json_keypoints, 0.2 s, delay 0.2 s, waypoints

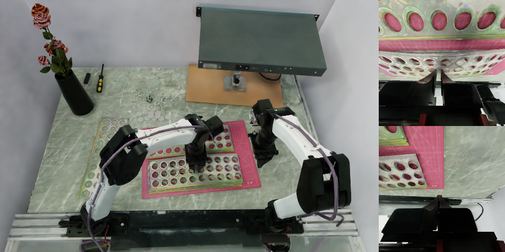R 196 -270 85, -1 0 -100, 9 -100 0, 0. L 197 -40 36, 1 -3 -100, 8 -100 3, 10. Camera -170 6 949, 52 -2 -85, -2 -100 1
{"right": {"points": [197.5, -269.5, 205.3, 194.9, -260.0, 85.3, 196.6, -279.9, 85.4]}, "left": {"points": [195.3, -37.2, 156.0, 198.2, -55.1, 36.5, 195.9, -25.6, 35.7]}}

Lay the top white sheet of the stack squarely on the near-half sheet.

{"right": {"points": [197.3, -268.6, 205.3, 194.9, -259.7, 85.3, 196.6, -279.7, 85.4]}, "left": {"points": [193.0, -35.9, 139.0, 193.4, -44.2, 18.9, 191.8, -24.3, 19.2]}}
